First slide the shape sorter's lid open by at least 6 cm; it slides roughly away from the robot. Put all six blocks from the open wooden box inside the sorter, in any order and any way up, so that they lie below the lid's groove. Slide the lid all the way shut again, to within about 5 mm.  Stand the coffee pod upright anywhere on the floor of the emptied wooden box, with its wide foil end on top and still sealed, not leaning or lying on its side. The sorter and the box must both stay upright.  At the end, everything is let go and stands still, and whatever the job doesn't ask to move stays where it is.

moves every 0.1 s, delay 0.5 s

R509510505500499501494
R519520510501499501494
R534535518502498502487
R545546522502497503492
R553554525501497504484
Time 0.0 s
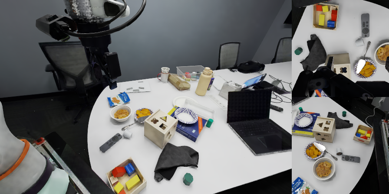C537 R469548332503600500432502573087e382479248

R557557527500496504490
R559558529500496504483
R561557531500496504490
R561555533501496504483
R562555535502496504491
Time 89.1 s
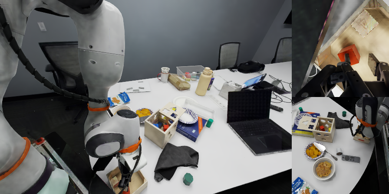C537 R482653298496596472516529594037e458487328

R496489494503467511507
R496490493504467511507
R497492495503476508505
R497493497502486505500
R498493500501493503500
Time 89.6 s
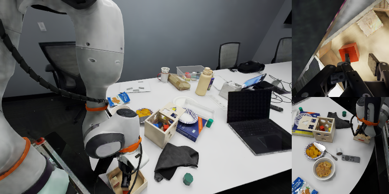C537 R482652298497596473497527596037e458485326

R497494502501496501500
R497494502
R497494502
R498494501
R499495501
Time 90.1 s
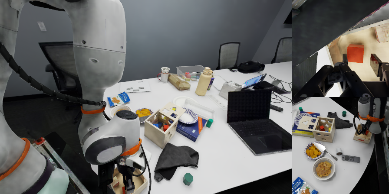C537 R482651295496596474466523591043e459483322

R499497501
hold
hold
hold
hold
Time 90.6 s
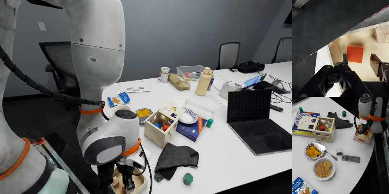C537 R481649296496597475463522590043e458482322

R500502499
R500502499
hold
hold
R501501500
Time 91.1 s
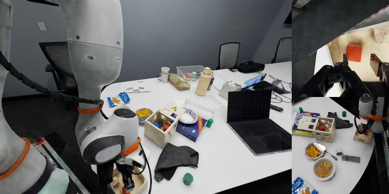C537 R481649296496597475462522590043e457481321

R502501500
R502504498
R502506495499501500500
R502508492
R502510491
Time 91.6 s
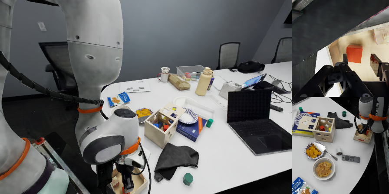C537 R481649296496597475463522590043e458482321

R502513492
R502514495
R502516498
R502517501
R502518502
R501518502
R501513502
R501508502
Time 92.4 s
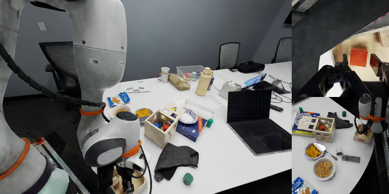C537 R481651293494596472464524590043e460484322

R501504502
R502503503
R502503503
R501503503
R501503502
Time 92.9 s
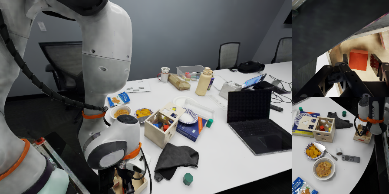C537 R481655293494596472464524590043e463488325

R501503502
R500503501
R499502500
R498502500
hold
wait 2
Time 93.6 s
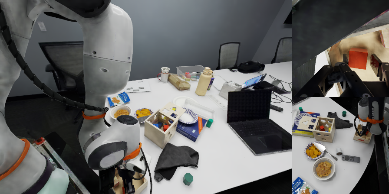C537 R481655294495596473464524590043e464489325

hold
hold
hold
hold
hold
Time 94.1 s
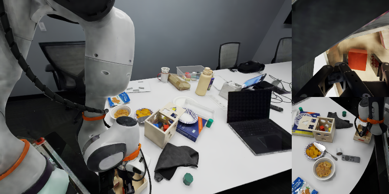C537 R481656294495596474464523590043e465490325

hold
R501498500500501500460
R501498500500501500460
R501499500500501500460
R501499500500501500467
R501499500500501500467
R501499500500501500467
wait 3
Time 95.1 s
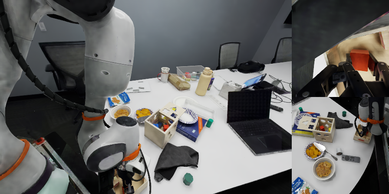C537 R481656294495596474464523590033e465489324

hold
R499491503
R499484505
R499471508499500503490
R500459510498499505490
R503447516498499507490
R505438521499498508490
R511434533500490508490
R517434543500482508490
R524436553500475507490
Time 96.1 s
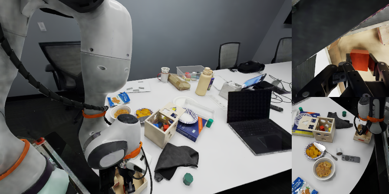C537 R482653295494596474465523591033e461485321

R529439558499471507490
R535447563498467507490
R539455567497463507490
R544470573496460507490
R546483579495458508490
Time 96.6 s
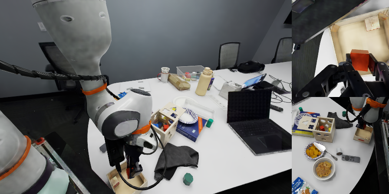C537 R486632305488595470457522588033e444469308

R547495583494457509490
R549503585493457509490
R550508585492457509490
R550510586492458509490e528542567
R545518574493462508490e529543559
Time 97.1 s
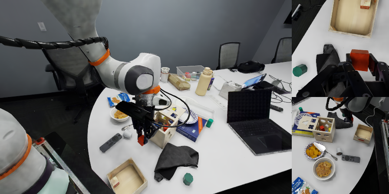C537 R499613329495595468424517562033e436465303

R540526562494467508490
R530532536495477506490
R520535517495486504490
R511529507496492503490
R505521506498495502490
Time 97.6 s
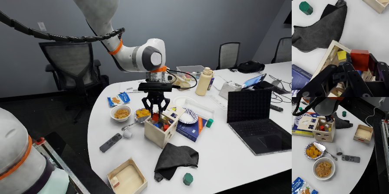C537 R515608359506593464402512515032e440473320

R502514508499495501490
R501511510500496501490
R501510510500496501490
R500511509500496501490
R500511508500497501490
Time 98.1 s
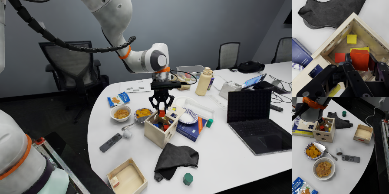C537 R524615368509592462400507494032e446481330

R501509505
R502506503
R502503502
hold
hold
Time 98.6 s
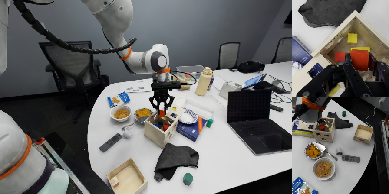C537 R524616369509592462401506492032e447482331

R499498500
R498499500
R498499500
R498499500
R498499499
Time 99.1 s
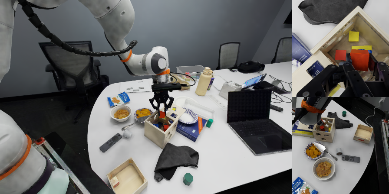C537 R525618370509592461401506490032e448484333

R498499499
R498499499
R498499499
R500503497504501504490
R502508495509502509490
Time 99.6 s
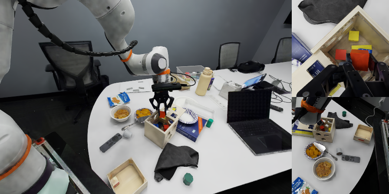C537 R525618371509592462401506491032e448484333

R503520490508502508490
R504530485505501505490
R501539484
R497547487
R496549489
R497548489
R499539490
R501531491
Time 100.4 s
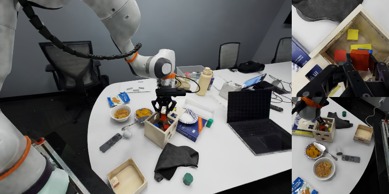C537 R526622368501595469400499493032e452485331

R501524493
R501520494
R500518495
R500518496
R498513495
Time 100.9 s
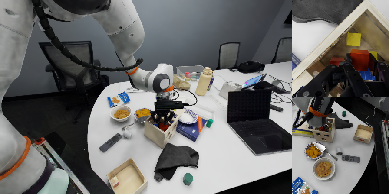C537 R525637363501595469400499492032e456491335

R496507495
R496504496500500500514
R496503497500500500505
R497503497500500500505
R497502497
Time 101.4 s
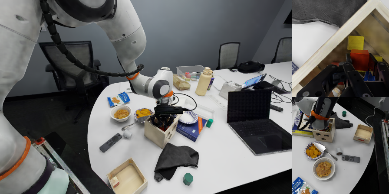C537 R525643361501595469400499493032e458494336

R497502497
R498502498
R499501499
hold
hold
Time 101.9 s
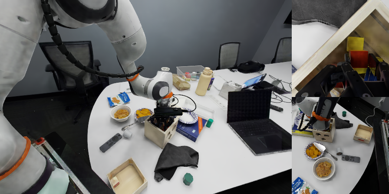C537 R524644361501595469400499493036e458494337

hold
R498491501
R496483503
R496465509
R495450513
R494436516
R494429516
R490429507498499502500
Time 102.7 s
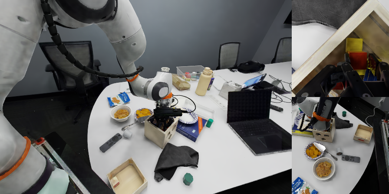C537 R524645360501595469400499493037e458494336

R486432498498497503500
R471457470500491507500
R457481445501486510500
R445500425503483513500
R440509418505482514500
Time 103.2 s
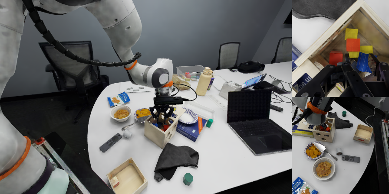C537 R523628367501596472400499492037e453486331

R439511418507481514500
R438509422508481514500
R438508425509481513500
R439507427509481513500
R443509431509481513500
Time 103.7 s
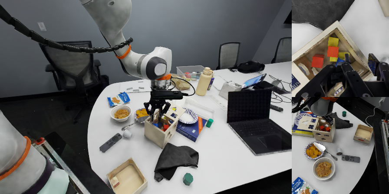C537 R512618356495596473403489479037e446475319

R446511435509482512500
R457519450507487509500
R467526462506491505500
R480526478503495502500
R489525487501497501500
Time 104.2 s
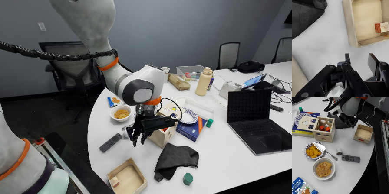C537 R490624326482596477415473455037e442468306

R498518493
R503511497
R505506499
R506503501
R507502502
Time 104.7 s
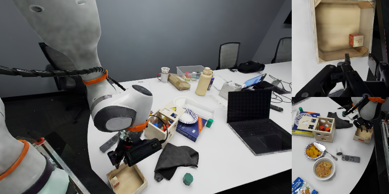C537 R475632309475595481425469442037e441466301

R507502502
R506502501
R505502500
R503502499
hold
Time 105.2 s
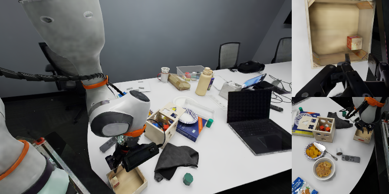C537 R473635307475595481425469441037e444468304

hold
hold
hold
hold
hold
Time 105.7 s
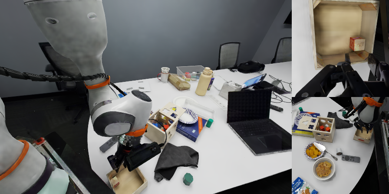C537 R475635308475595481425469441037e445468304

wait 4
R496511498
R493523495
R491533492
R489539489499500500500
R490539489
R491536490
R495530493
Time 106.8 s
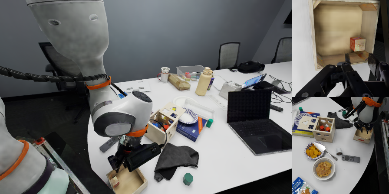C537 R475636308475595481425469441037e447469306

R498525496
R501520498
R501517499
R502512499
R501509499
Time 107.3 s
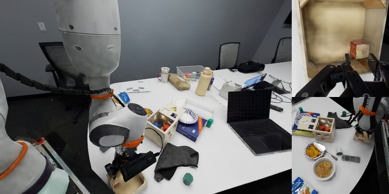C537 R471647305475595481425469442037e456476312

R504505501501500499500
R506504502
R508504504502500497500
R511504505502500496500
R513504507503499496500
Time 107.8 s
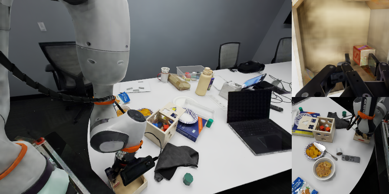C537 R470653304475595481425468442037e462482315

R516503508503499495500
R517503509503499494500
R517503508503499494500
R516504508503499494500
R516504508503499495500
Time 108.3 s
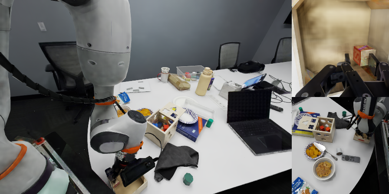C537 R470653304474595482425469442037e463482314

R513504507502499496500
R511504505502499497500
R509504505501499497500
R509504504501499497500
R507498503
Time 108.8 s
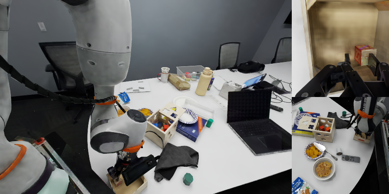C537 R474653306478596485423474441037e463482313

R505493502
R501489500
R496485497500498499500
R491485494500497500506
R487485491499496501506
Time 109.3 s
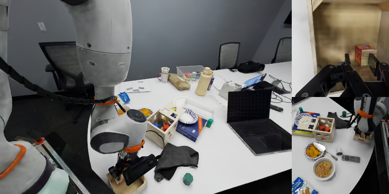C537 R475653307480597486423475441037e464481312

R488488493499496501500
R491490495499497501500
R493492497
R495493498
R496494497
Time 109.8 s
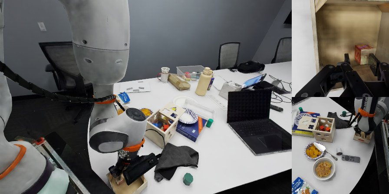C537 R475651307481597486423477440040e462480311

R496494497
R496494498
R497495499
R498497500
hold
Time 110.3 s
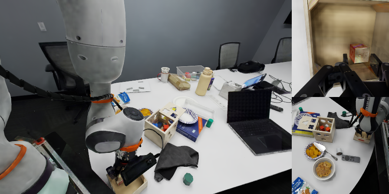C537 R474650306481597486424477439043e460478311

hold
hold
hold
hold
hold
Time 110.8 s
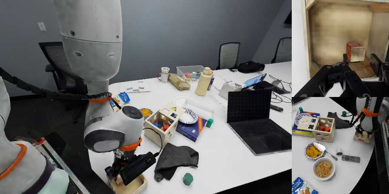C537 R473648305481597485426476437043e458477311

hold
hold
hold
hold
R500508499
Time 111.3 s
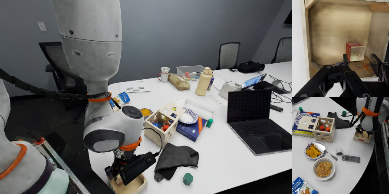C537 R472648305481597485425476438043e458477310

R499514498
R498518497
R500521498
R501521498
R502521499
R503517500
R504512501
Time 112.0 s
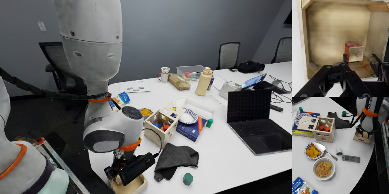C537 R471649304480597485425475438043e459478311

R504508502
R504506502
R504505502
R504504502
R503504501
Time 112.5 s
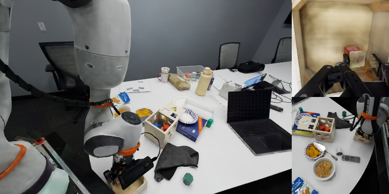C537 R470654303479596484426474439043e464482313

R502503501
R502502500
hold
hold
hold
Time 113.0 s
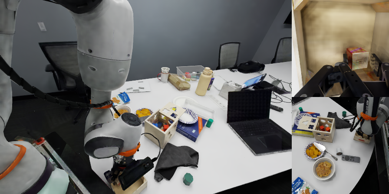C537 R471655304480597485425475439043e466484313

hold
R500499500500500500460
R500499500500500500460
R500499500500500500460
R500499500500500500467
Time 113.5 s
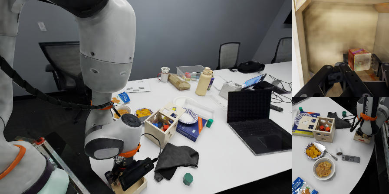C537 R471656304481597485425476439043e467484313

R500499500500500500467
R500499500500500500467
hold
hold
hold
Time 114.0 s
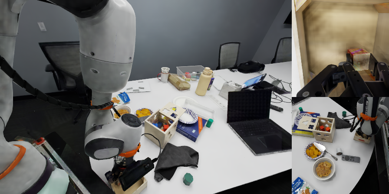C537 R471656304481597485425476439033e467484313

hold
R501492501
R503484502
R506471505
R507459506
R509445509499500502490
R510436512
R516432522
R520432530500500501490
R527434540501499500490
R533436546500499500490
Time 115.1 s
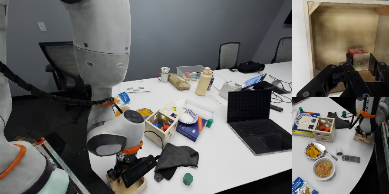C537 R475651305481597485425476438033e461480311

R540443551500498499490
R544450554500498499490
R549464559499497499490
R552476563499496500490
R554487568499496500490
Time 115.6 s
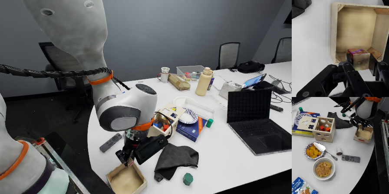C537 R484629314481597485427476436033e443467302

R556497572499497501490
R557503572499496502490
R557505572499496502490
R549514562499496503490
R540522553499496503490
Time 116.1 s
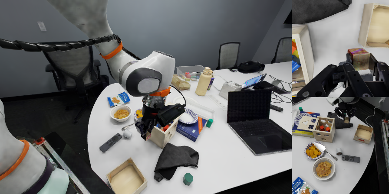C537 R503612335487598488431482430032e438465301

R523528535499498503490
R510530521499499504490
R501523512499500504490
R498513509500500503490
R497505509
